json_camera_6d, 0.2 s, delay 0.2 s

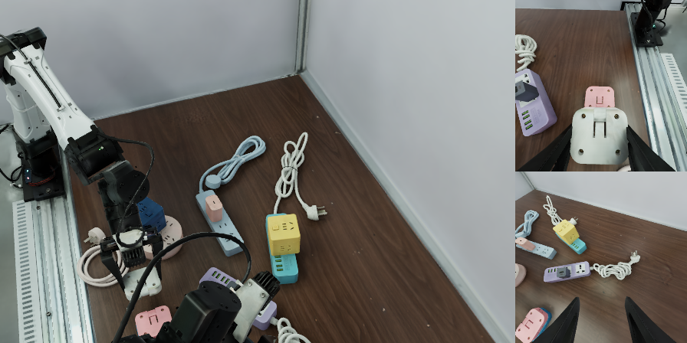R -4 239 749, 51 5 86, 72 52 -46, 59. L -215 198 912, 26 97 4, -93 26 -26, 65. Camera 896, 0 -69 -73
{"right": {"position": [-0.004, 0.239, 0.749], "rotation": [0.469, -0.854, -0.223, 0.724, 0.517, -0.456], "gripper": 0.059}, "left": {"position": [-0.215, 0.198, 0.912], "rotation": [0.264, -0.027, -0.964, -0.930, 0.258, -0.262], "gripper": 0.065}}

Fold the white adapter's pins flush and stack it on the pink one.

{"right": {"position": [-0.002, 0.240, 0.746], "rotation": [0.464, -0.857, -0.226, 0.715, 0.513, -0.475], "gripper": 0.060}, "left": {"position": [-0.214, 0.200, 0.914], "rotation": [0.272, -0.020, -0.962, -0.928, 0.260, -0.267], "gripper": 0.024}}
